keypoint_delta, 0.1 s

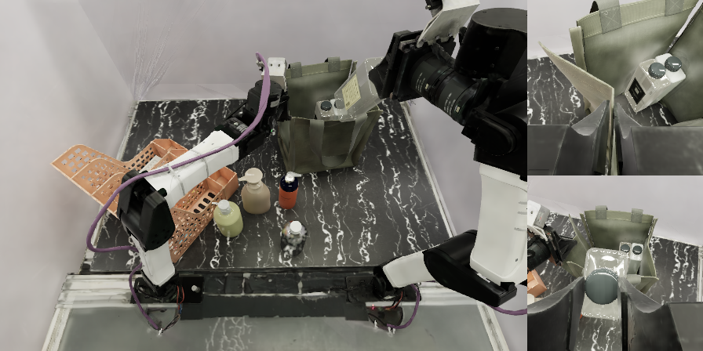R 207 329 413, -27 23 93, 96 0 28, 33. L 43 556 576, 33 22 92, 94 -16 -30, 3. Camera 846, -2 86 51, 100 2 0

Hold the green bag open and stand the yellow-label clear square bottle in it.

R493504515531501507467501489 L500500500496500502505499499
